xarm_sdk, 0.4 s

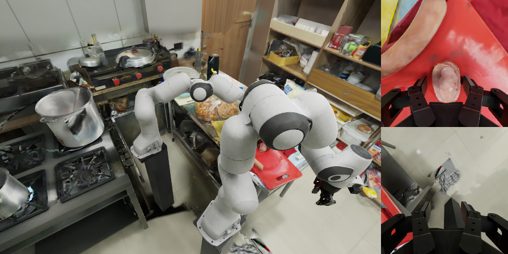R 328 -589 157, 0 0 -100, -77 -64 0, 48. L 533 -212 32, -1 0 -100, 46 -89 0, 57. Camera -389 -502 976, 49 55 -67, 74 -67 0
right.set_servo_cartesian([328.0, -589.4, 157.5, -179.8, -0.1, -50.0])
right.set_gripper_position(478)
left.set_servo_cartesian([533.2, -212.5, 31.7, -179.9, 0.6, 27.5])
left.set_gripper_position(570)

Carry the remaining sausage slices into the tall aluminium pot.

right.set_servo_cartesian([327.8, -589.4, 157.6, -179.9, -0.1, -50.1])
left.set_servo_cartesian([534.6, -213.6, 30.7, -180.3, 0.1, 27.4])
